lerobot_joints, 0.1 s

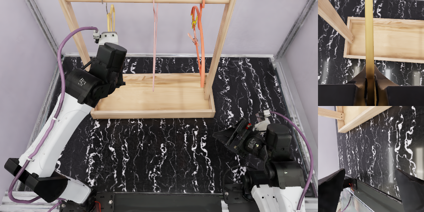R joints -2 16 31 -48 -31 45, 150 -199 179, 74 50 -46, -9 -60 -79, 86. L joints -36 84 104 -61 -31 -22, 327 163 350, 83 4 -55, 2 -100 -3, 6. Camera -182 40 960, 53 -3 -85, -7 -100 -1
{"right_j1.pos": -1.8, "right_j2.pos": 16.1, "right_j3.pos": 31.3, "right_j4.pos": -48.0, "right_j5.pos": -31.5, "right_j6.pos": 45.2, "right_grip.pos": 100, "left_j1.pos": -36.5, "left_j2.pos": 83.6, "left_j3.pos": 104.0, "left_j4.pos": -61.0, "left_j5.pos": -31.3, "left_j6.pos": -22.1, "left_grip.pos": 6}

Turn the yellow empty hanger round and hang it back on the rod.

{"right_j1.pos": -1.8, "right_j2.pos": 16.1, "right_j3.pos": 31.3, "right_j4.pos": -48.0, "right_j5.pos": -31.5, "right_j6.pos": 45.2, "right_grip.pos": 100, "left_j1.pos": -36.6, "left_j2.pos": 83.4, "left_j3.pos": 104.5, "left_j4.pos": -60.5, "left_j5.pos": -31.5, "left_j6.pos": -22.2, "left_grip.pos": 0}
